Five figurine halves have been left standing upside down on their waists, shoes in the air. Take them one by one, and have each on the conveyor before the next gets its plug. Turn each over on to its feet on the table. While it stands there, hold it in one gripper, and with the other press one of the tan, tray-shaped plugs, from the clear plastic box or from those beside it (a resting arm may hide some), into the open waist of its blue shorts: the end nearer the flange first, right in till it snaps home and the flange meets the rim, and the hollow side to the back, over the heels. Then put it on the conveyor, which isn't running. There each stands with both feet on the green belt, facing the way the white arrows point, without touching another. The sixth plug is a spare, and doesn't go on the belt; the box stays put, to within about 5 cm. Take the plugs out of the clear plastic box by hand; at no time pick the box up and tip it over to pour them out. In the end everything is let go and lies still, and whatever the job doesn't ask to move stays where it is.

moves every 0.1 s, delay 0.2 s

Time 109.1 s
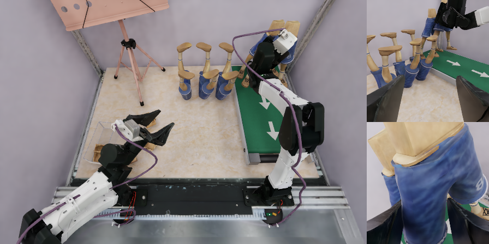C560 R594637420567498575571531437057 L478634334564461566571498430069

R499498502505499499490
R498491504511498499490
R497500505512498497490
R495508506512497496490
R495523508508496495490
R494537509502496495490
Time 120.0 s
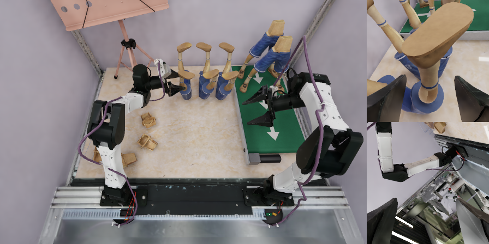C560 R552648343412547511533575442080 L493661399596500528527521406064

hold
hold
hold
L501500499500501499460
L502500499501501499460
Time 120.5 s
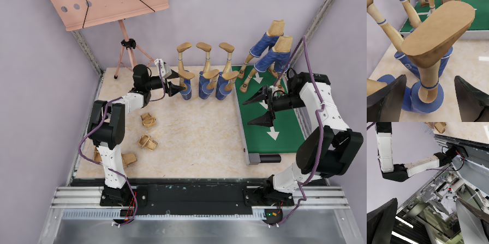C560 R552648343412547511533575442080 L493662400596500528527521406064

L502500499501501499460
L503500499501501499474
L502499498501501499479
L502499498501501499480
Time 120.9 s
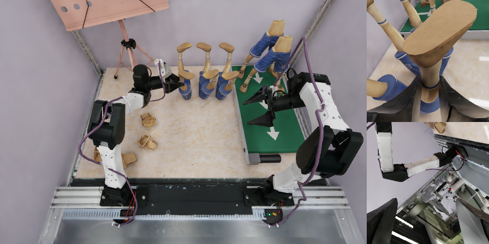C560 R552648343412547511533575442080 L493662400596500528528521406021

L502499498501501499480
L502499498
L501487498504501499490
L499474498508501499490
L496470498511500500490
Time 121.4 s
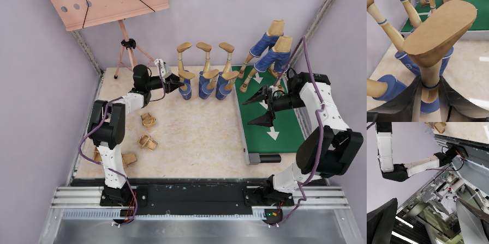C560 R552648343412547511533575442080 L493662400596500528528521406021

L493465499513500500490
L490462501518498501490
L487457502523497502490
L487458504528496504490
L486460506532494505490
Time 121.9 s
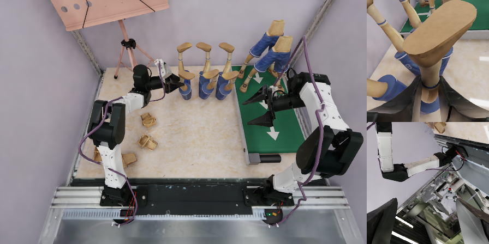C560 R552648343412547511533575442080 L493662400596500528527522406021

L484460508536493505490
L483461509538491506490
L481462509541490507490
L480460511545490508490
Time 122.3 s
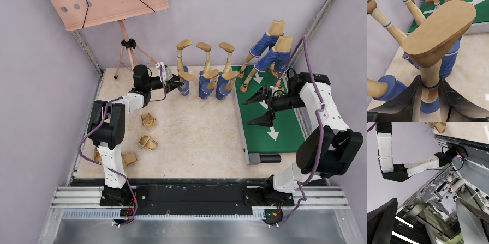C560 R552648343412547511533575442080 L493662401596501529527534410021

L479458513550488509490
L479456515554486510490
L483457512557485510490
L488458510558485510490
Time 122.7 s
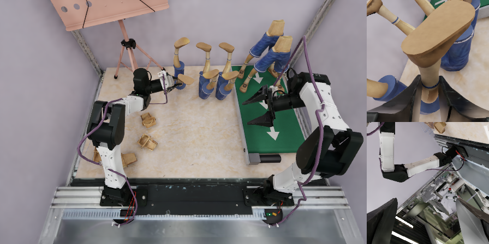C560 R552648343412547511533575442080 L490665403594502534528553420021

L499459500560486509490
L508462493561487509490
L521465479562489511490
L527467469563489513490
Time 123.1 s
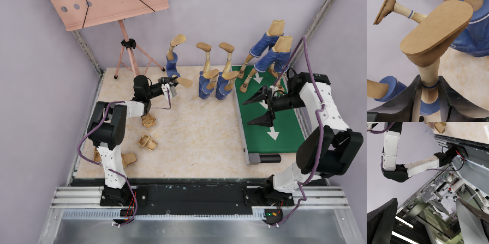C560 R552648343412547511533575442080 L487667405589499545529579446021

L524464459562488515490
L518458454562486516490
L507454448557487514490
L500450443553488512490
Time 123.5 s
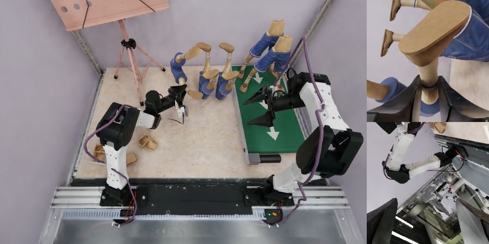C560 R552648343412547511533575442080 L498672396589494546517596480021

L495439435548494508490
L495426429547500504490
L498416423547508500490
L501416419547515498490
